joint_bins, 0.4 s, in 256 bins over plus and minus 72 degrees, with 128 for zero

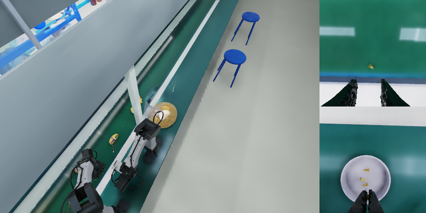R joints 85 85 45 -47 22 84, 85 -7 48, 38 0 -92, -1 -100 0, 5. L joints -35 99 60 -51 0 -35, 237 65 37, -1 1 -100, 0 -100 -1, 27. Camera -203 64 1147, 24 -49 -84, -90 -44 0

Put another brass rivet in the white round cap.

126 129 126 132 128 126 0 128 130 126 132 128 128 75
